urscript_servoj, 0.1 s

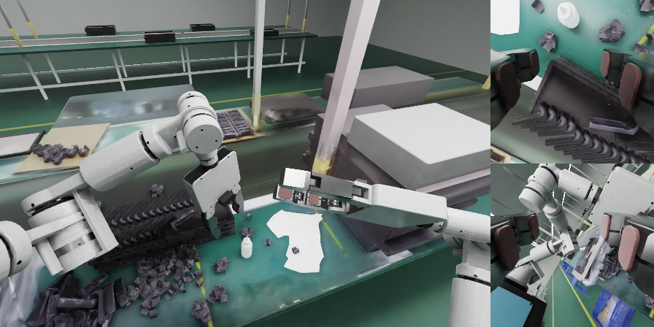R joints 116 -84 -68 -94 98 99 0, 419 -75 451, 18 98 10, 51 -1 -86, 101. L joints -149 -100 151 -78 -45 104 61, 566 63 145, 13 -12 -98, -72 67 -17, 101. Torso joints 332. Base. Camera 58 1 789, 79 0 -61, 1 -100 1
servoj([2.0318, -1.4583, -1.1937, -1.6400, 1.7054, 1.7348, 0.0083]) # right
rq_move(0) # right
servoj([-2.6038, -1.7461, 2.6368, -1.3643, -0.7858, 1.8132, 1.0619]) # left
rq_move(2) # left
set_torso([0.332])
set_base([0.000, 0.000, 0.0000])

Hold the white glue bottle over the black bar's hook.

servoj([-2.6151, -1.7546, 2.6276, -1.3192, -0.8308, 1.7761, 0.8900]) # left
set_base([0.000, 0.000, -0.0004])
